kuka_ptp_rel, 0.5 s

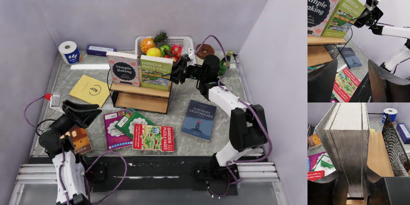R joints 12 92 59 35 -68 3, 363 -68 286, 17 99 2, 99 -17 0, 22. L joints 25 30 12 58 70 -77, 183 208 304, 64 -73 22, -69 -42 60, 55. Camera -185 2 969, 51 -2 -86, -1 -100 2

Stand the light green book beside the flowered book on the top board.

R: PTP_REL {A1 0.07, A2 -0.01, A3 -0.01, A4 -0.01, A5 0.10, A6 -0.01}
R: GRIP(0.0)
L: PTP_REL {A1 0.00, A2 0.00, A3 0.00, A4 -0.10, A5 0.00, A6 0.00}
L: GRIP(55.6)
